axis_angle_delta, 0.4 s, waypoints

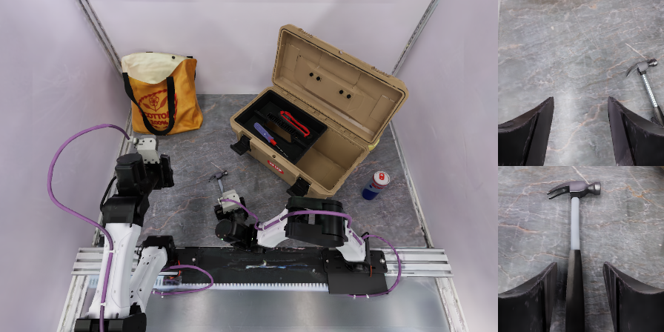R 192 113 31, 90 33 -27, 35 -94 2, 51. L 229 310 213, 84 2 -55, 2 -100 0, 56. Camera -166 9 954, 49 3 -87, 1 -100 -3

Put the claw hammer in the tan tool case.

right position: -0.2 0.4 -1.3; rotation: 0.32 0.26 0.91 1.1; gripper: 5.2
left position: 0.0 0.0 0.0; rotation: -0.07 -0.63 -0.77 0.2; gripper: 5.6
